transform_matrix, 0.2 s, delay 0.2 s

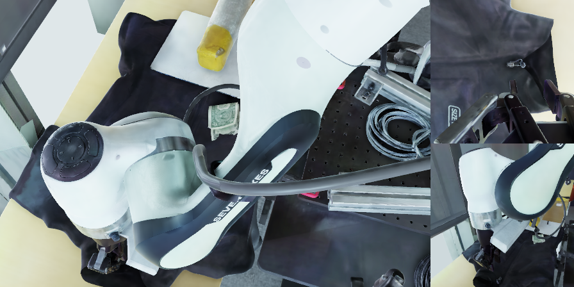R 536 384 132, 0 -1 -100, -3 100 -1, 36. Camera 307 564 940, 17 -45 -88, -94 -35 0
matrix: -1.000 -0.028 0.002 0.536 -0.028 1.000 -0.008 0.384 -0.002 -0.008 -1.000 0.132; gripper: 0.036

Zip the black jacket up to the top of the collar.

matrix: -0.999 -0.033 -0.004 0.534 -0.033 0.999 -0.002 0.384 0.004 -0.001 -1.000 0.133; gripper: 0.037
